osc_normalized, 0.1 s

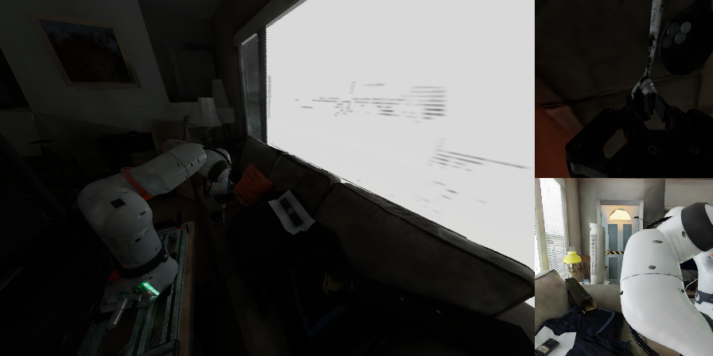R 294 619 1, -5 21 -98, -99 9 7, 38. Camera 270 -455 794, 31 82 -48, 93 -36 0

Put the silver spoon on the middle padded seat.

[-0.001, -0.001, -0.042, 0.000, 0.000, 0.000, 0.99]
